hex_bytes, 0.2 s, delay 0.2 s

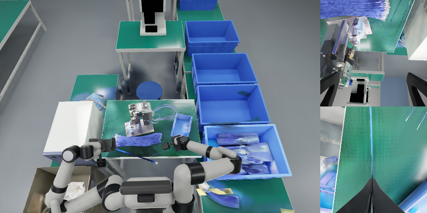R 124 1239 429, -1 100 1, -29 -1 96, 1. L -298 953 357, 3 83 56, -100 4 -2, 89. Camera 1288, 0 85 53, 100 0 0

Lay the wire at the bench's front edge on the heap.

8268087ED7F27FE7D9FEE800800800800800800035
